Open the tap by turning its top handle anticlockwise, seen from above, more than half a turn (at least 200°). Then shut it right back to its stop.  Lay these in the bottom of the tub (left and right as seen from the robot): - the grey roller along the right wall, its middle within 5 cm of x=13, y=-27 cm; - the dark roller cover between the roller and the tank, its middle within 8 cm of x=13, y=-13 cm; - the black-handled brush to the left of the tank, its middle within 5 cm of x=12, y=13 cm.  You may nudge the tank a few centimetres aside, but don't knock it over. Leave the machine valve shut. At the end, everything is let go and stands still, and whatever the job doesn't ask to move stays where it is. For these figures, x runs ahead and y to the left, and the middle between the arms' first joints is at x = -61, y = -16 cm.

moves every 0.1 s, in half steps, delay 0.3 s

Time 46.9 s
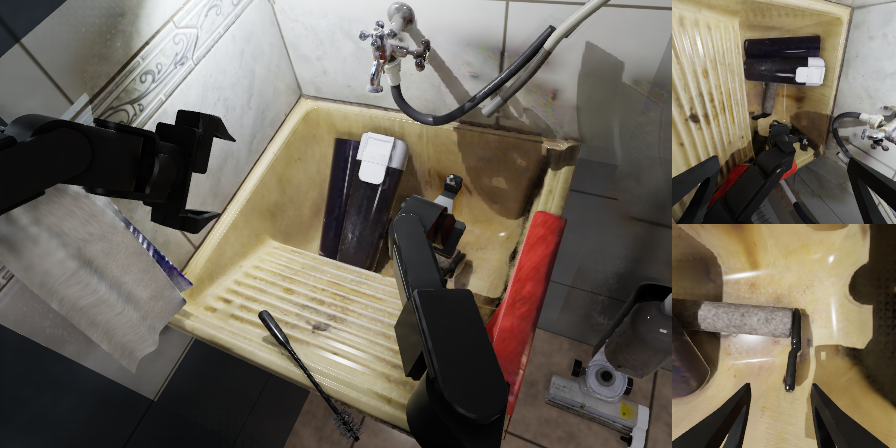C553 R509703379515594531583505445045e508641291 L436612359527582550535443575099e392539275

R499496503
hold
hold
hold
hold
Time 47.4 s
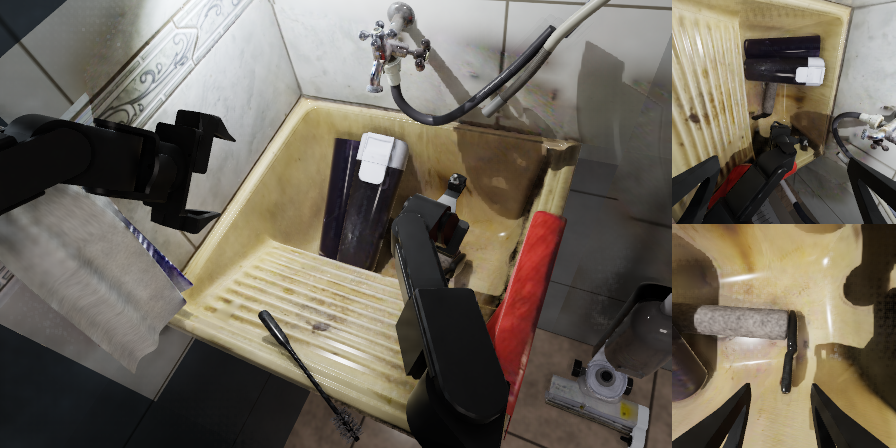C553 R510702379516594531583504444045e507641291 L436612359527582550535443575099e392539275

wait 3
R498518496e497506499
R493566490498498496500e482520504
R490618480495496489500e460536509
R491650469493498486500e441550511
R484646463492498488500e439554508
R494594474495498489500e455538504
R503540487496500493500e479516502
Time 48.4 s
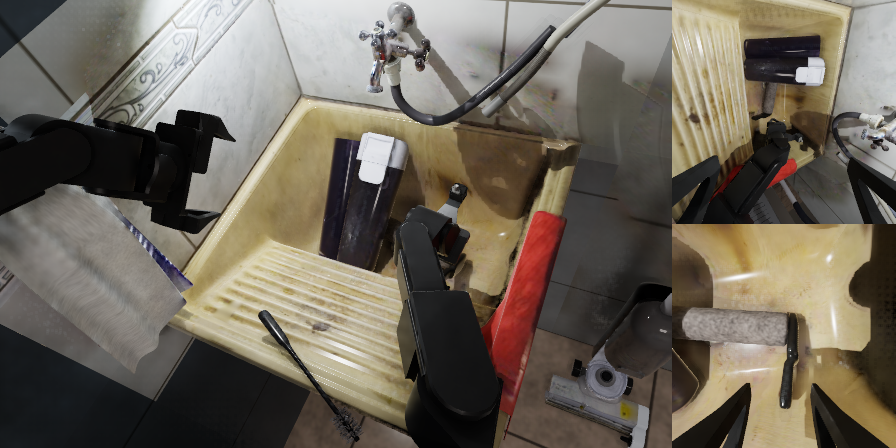C553 R510713379517593533583505444045e505643292 L436612359527582550535443575099e392539275

R503508496
R493504499
R487506500
R487504500
R488504499
